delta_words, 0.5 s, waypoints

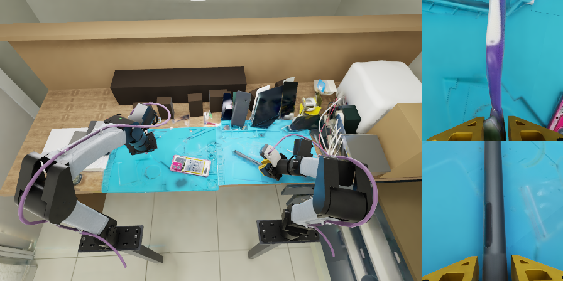R 209 826 404, -60 69 40, 54 -1 84, 18. L -251 744 440, -7 95 31, 97 -1 23, 11. Camera 850, 0 84 54, 100 0 0

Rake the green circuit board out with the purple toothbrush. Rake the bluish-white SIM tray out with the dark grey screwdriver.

R right 1 up 5 near 3 tipright 1 open 18 L right 15 up 6 away 52 tipnear 14 cw 1 tipright 2 close 11
